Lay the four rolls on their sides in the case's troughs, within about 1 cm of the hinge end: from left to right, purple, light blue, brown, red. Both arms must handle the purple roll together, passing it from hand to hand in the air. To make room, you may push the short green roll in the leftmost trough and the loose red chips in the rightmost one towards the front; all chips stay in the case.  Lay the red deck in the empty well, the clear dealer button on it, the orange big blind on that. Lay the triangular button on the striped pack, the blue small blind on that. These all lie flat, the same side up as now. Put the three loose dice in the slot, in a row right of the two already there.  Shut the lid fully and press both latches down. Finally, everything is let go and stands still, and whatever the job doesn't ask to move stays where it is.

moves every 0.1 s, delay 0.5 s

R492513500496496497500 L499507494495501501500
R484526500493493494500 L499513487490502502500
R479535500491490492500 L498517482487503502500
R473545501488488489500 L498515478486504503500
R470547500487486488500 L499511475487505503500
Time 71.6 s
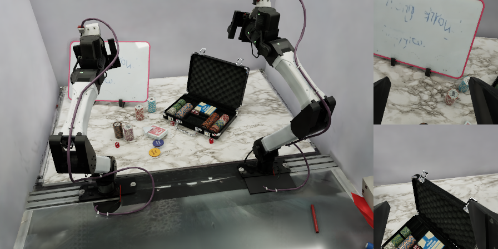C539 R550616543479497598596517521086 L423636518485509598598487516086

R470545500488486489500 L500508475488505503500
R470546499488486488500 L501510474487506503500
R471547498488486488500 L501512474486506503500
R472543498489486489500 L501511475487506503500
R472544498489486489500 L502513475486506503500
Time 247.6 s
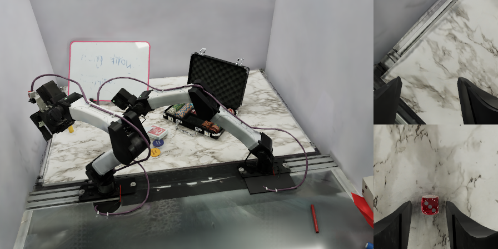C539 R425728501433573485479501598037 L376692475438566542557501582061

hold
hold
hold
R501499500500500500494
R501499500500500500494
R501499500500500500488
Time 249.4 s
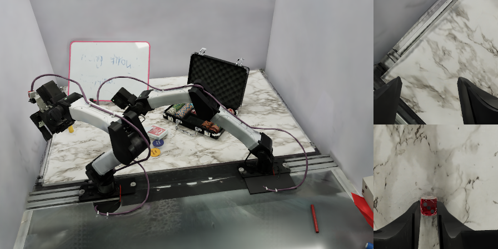C539 R424727501432572485479501598017 L376692475438566542557501582061

R501494500
R502488500
R511481503500502500500
R519475506500503500500
R530471511500506500500
R533468518501508502500
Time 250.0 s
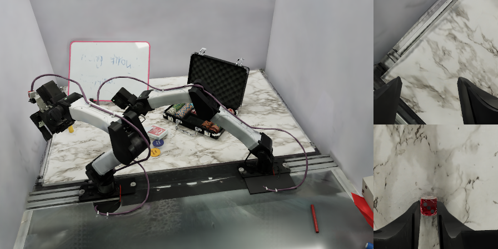C539 R424727501432572485479501598017 L376692475438566542557501582061

R529471519502509503500
R526475522502510505500
R525479524503511505500
R530483525503512504500
R520484522503510504500
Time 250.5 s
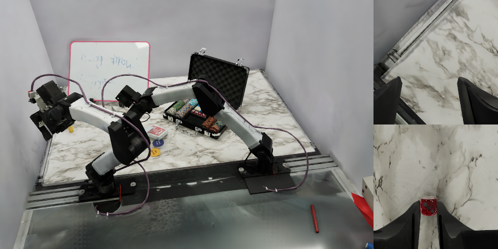C539 R432725501435574485481503598017 L376692475438566542557501582061

R519481523504510505500
R520481524504510505500
R529483525503511504500
R521484522503510504500
R521483524503510504500
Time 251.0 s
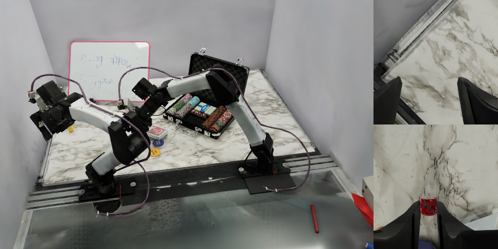C539 R448720508434575491491504600017 L376692475438566542557501582061

R522485523504510504500
R531488524503511503500
R523488520503509502500
R523487524503510503500
R524488524503510503500
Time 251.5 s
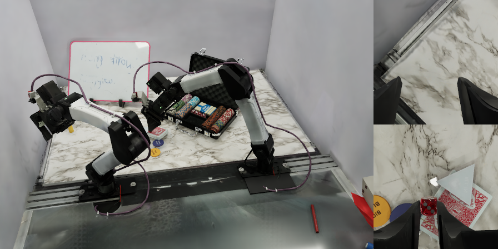C539 R460716515433574499502503600017 L376692475438566542557501582061

R534493525502511502500
R525493521502509501500
R524492523503509502500
R524493521503509502500
R533497521502510501500
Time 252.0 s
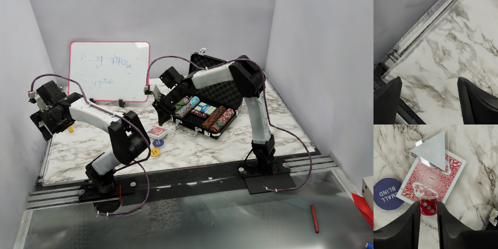C539 R471713521432573506512502599017 L376692475438566542557501582061

R525496520503508501500
R525494523503509502500
R526496522503508502500
R533498523503509501500
R525497520503507501500
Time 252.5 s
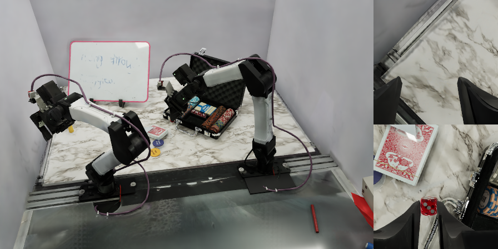C539 R485712528433573514523502597017 L376692475438566542557501582061

R524495521503506502500
R525496520503505502500
R532498521503506501500
R525498518503505501500
R525498518503504501500
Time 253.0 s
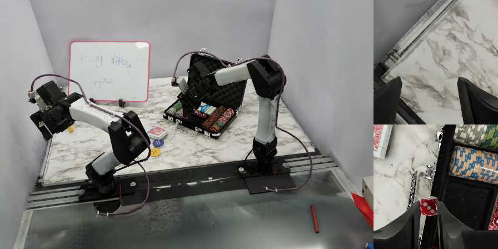C539 R499712535436574523536502593017 L376692475438566542557501582061

R522500516503503501500
R524501517502503501500
R518500515503503501500
R512502513503502501500
R508504509
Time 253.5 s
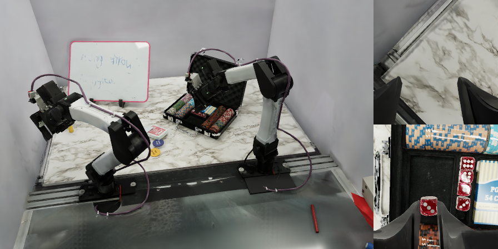C539 R511712542439573531547502588017 L376692475438566542557501582061

R507505510503500501500
R506504511503500501500
R503504510503500501500
R498506508503498501500
R496508506502498501500
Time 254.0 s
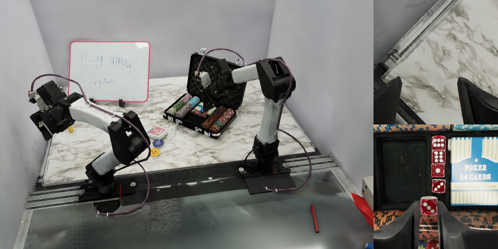C539 R521714546442573535553502585017 L376692475438566542557501582061

R496510506502498501500
R497511506
R497511506
R497509506
R496507506
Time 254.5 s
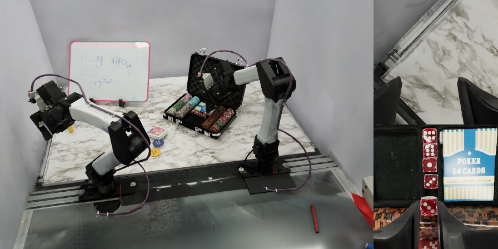C539 R523716548442573537555502584017 L376692475438566542557501582061

R496506506
R497507505
R497506504
R498501504
R498497504
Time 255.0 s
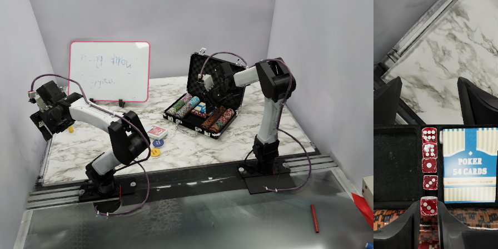C539 R523717548441572537555501584017 L376692475438566542557501582061

R498496503
R499497503
R499497502
R499497502
R499497502
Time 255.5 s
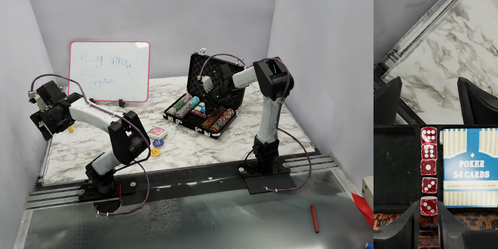C539 R523720548441572536553501585017 L376692475438566542557501582061

R499497502
R499498502
hold
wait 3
R501501498
R501501497
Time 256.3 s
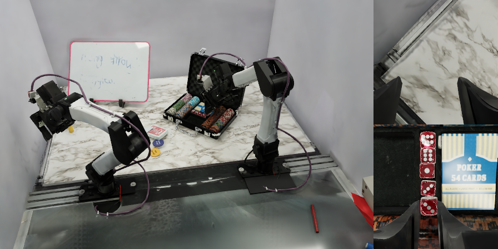C539 R522719549440571537553501585017 L376692475438566542557501582061

R501501497
R501501498
R501501497
R501501497
R501501498
R501501498
R501501498
R501501498
R501501498
R501501498
R501501498
hold
hold
R500498500
R500498501
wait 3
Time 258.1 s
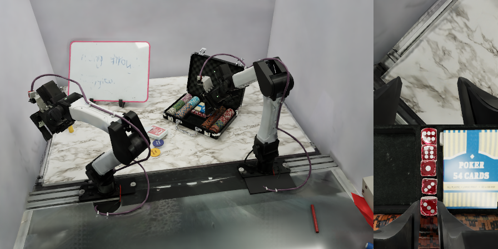C539 R523720548441572536553501585017 L376692475438566542557501582061

hold
R500502500499500499500
R500504500
R500506500498500499500
R500508500
R500510499497500498500
R500512499496500498500
R500512499496500498500
R500511499497500498500
R500508500497500499500
R500507500
R500507500
R500507500
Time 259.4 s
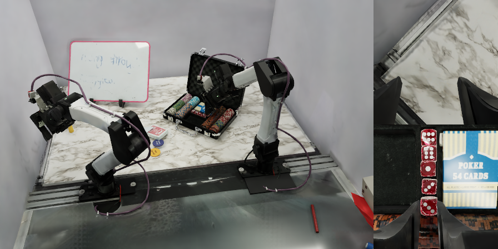C539 R523720548441572536553501585017 L376692475438566542557501582061

R500506500
R499503501
R499500501
hold
R500498501
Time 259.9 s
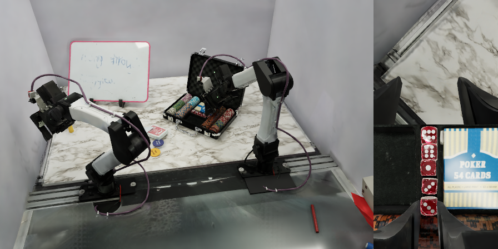C539 R523721548441573535553502585017 L376692475438566542557501582061

R500497501
R500498500
hold
hold
hold
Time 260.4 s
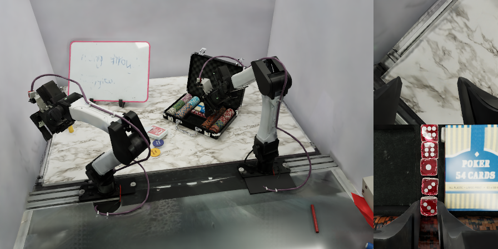C539 R523723548442574534553503585017 L376692475438566542557501582061

hold
hold
hold
R500499500500500500515
R500499500500500500515
